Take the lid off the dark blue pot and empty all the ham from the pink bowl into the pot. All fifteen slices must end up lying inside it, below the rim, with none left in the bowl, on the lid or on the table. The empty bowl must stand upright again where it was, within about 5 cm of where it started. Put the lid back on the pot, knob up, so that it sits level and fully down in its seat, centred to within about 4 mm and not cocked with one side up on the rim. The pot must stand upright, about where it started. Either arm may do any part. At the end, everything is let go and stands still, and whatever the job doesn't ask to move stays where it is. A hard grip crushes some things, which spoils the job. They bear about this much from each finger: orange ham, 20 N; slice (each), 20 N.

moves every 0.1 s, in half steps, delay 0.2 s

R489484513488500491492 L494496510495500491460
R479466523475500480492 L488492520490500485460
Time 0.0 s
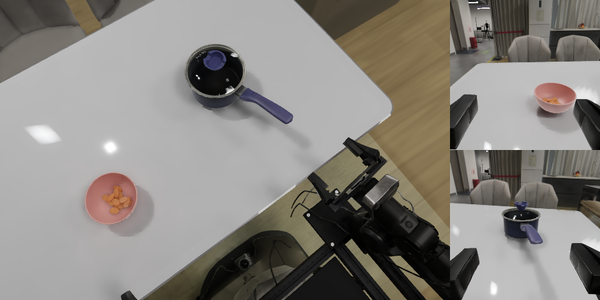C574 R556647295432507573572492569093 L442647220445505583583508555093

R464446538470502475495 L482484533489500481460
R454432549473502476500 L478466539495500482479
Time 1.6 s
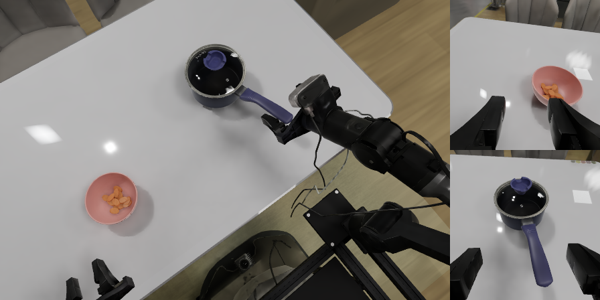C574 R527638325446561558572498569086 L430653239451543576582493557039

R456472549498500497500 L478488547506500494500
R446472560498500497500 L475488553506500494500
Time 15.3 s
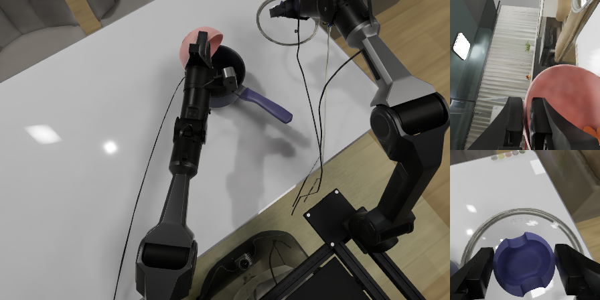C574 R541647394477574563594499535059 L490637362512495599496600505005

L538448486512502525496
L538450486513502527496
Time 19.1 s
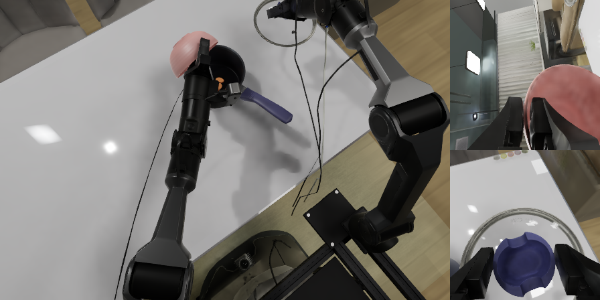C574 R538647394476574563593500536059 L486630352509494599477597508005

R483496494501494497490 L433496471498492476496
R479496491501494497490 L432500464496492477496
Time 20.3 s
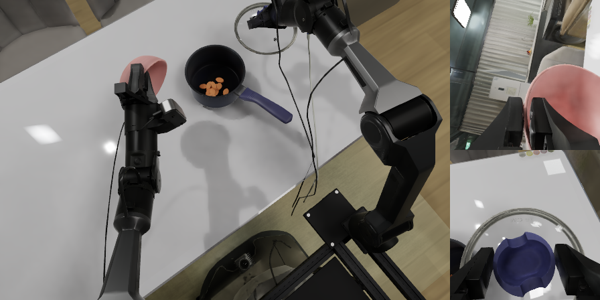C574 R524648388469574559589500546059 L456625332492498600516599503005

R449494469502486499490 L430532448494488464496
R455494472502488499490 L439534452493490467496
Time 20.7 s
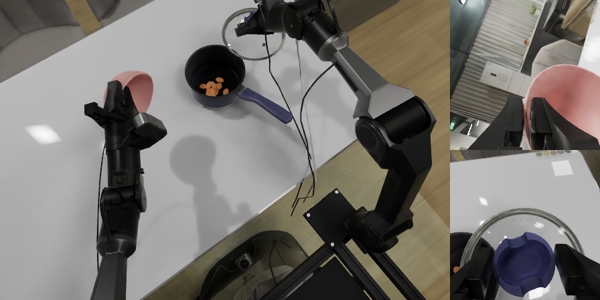C574 R515648383465574557586500552059 L446624322484501599533594504005

R457498471503488498490 L449544457493490467496
R455500468502488499490 L448550456492488465496
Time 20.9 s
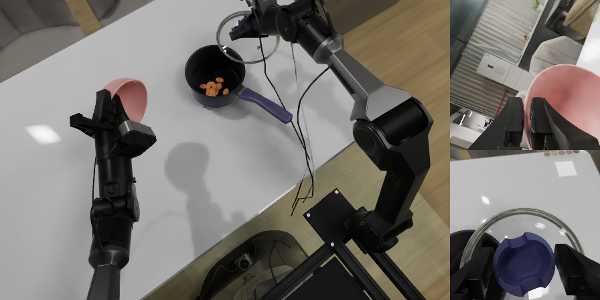C574 R511648381463574556584500555059 L441625317481503598541591506005

R454500466502486499490 L448556451490488462496
R464498472503490498490 L458558462490490469496
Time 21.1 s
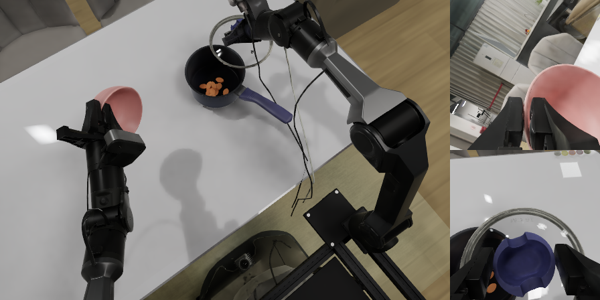C574 R507649378461574554582500558059 L438625313478504597549587508005

R462498469503488498490 L456564458490488465496
R458500466502488499490 L455574452488488458496
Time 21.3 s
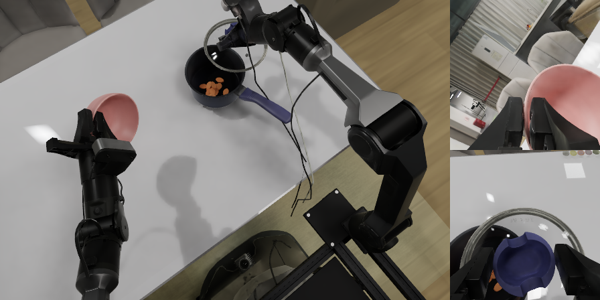C574 R503649375460575553580500560059 L434626308475505597557582510005

R470496475502492499490 L464570465488490466496
R469500474503490498490 L463576461489488463496
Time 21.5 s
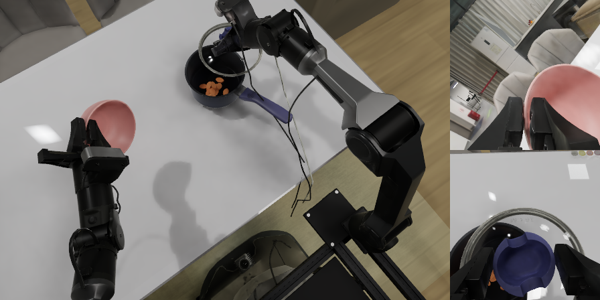C574 R500650372458575552578500563059 L432627304472508596563576512005

R468504472503490501490 L461582455487486459496
R468508472503490501490 L459592447487484452496
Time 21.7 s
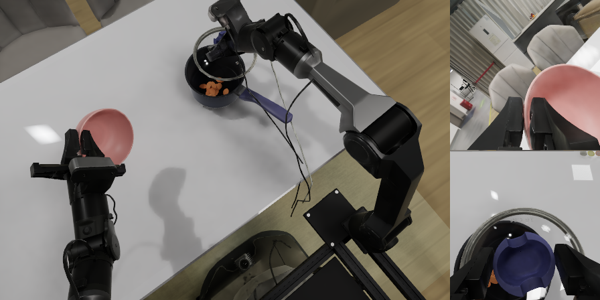C574 R497650370457575551576500565059 L429629300470510595569571514005

R471508473503490498490 L456598445487482448496
R478506480504492500490 L462602448487482448496
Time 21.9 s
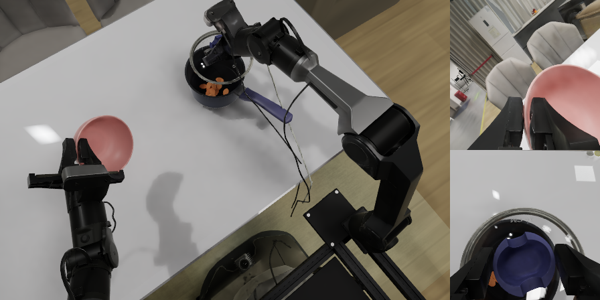C574 R494652368456575549575500567059 L426631295467514593576562518005

R485508485503494501490 L466606450487482448496
R494510494 L471612452487480448496
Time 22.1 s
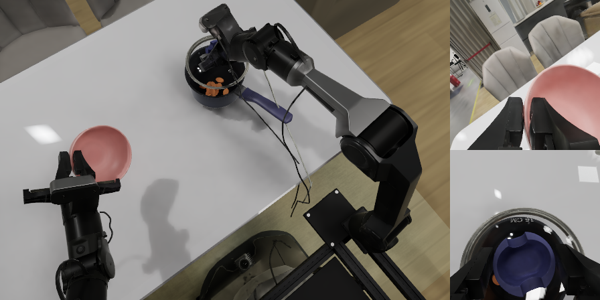C574 R492653365454575548573500568059 L424635290464518592583551522005

R500510500 L472614454487480448496
R500512500 L476618456485480449496
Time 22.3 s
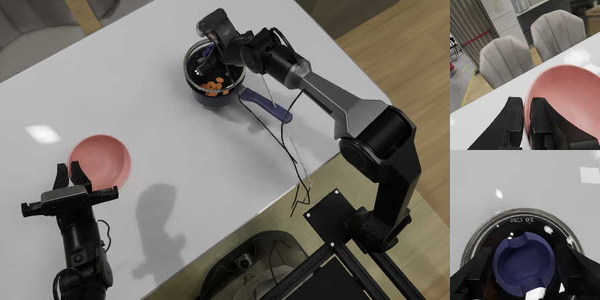C574 R491655365454575548572500569059 L422639285462523590588540527005

R501514502 L476620456486478446496
R500514500 L479624459484478447496
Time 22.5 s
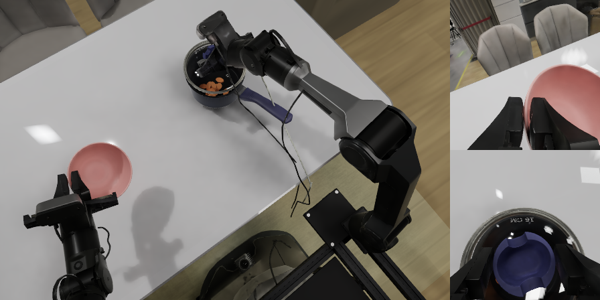C574 R491656365454574548572500569059 L420644282460527588590529532005

R500514500 L483628461484478447496
R501514502 L485636465484478447496
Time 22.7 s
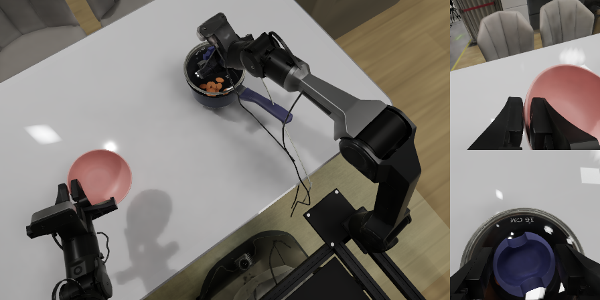C574 R491657364454574548572500569059 L418649278459532585591517538005

R500514500 L489642467483478448496
R500510500 L492624477480486461496
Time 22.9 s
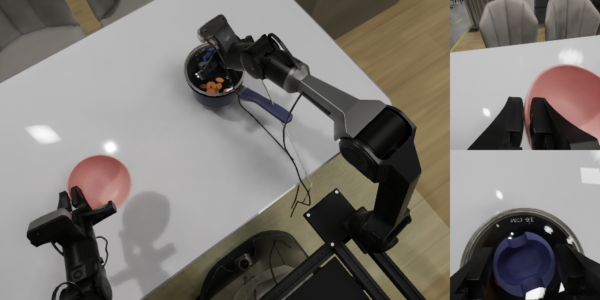C574 R491658364453574549572500569059 L417654275458537583590505543005

R501508502 L496616480481488465496
R501508502 L496610484483488469496
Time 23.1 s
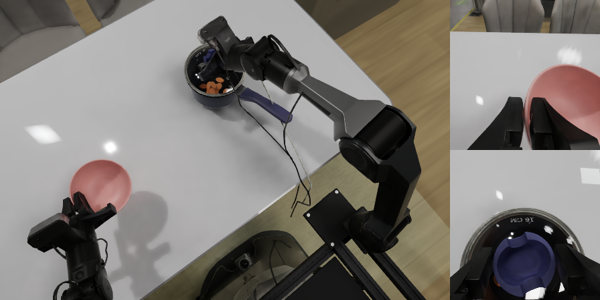C574 R491659364453574549572500569059 L417660274458542581588496548005

R500508500 L497614483480488468496
R500508500 L499608482481490469496
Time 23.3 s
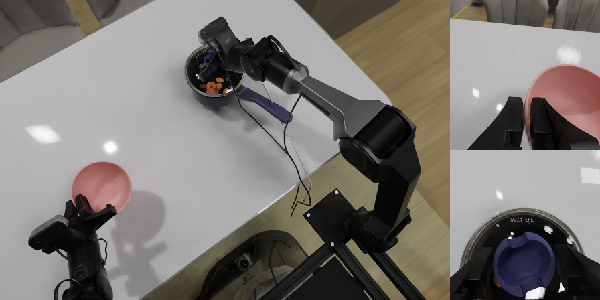C574 R491660364453574549572500569059 L416663273458544580586491550005

R501506502 L497592483483492477496
R500506500 L500588484483494482496
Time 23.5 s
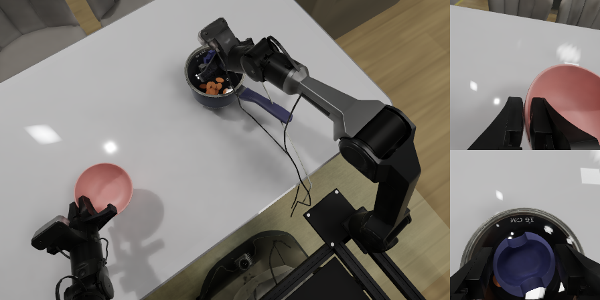C574 R491660364453574549572500569059 L416666273459547578584486553005

R500506500 L501586486481498486496
R500506500 L502584487483498486496
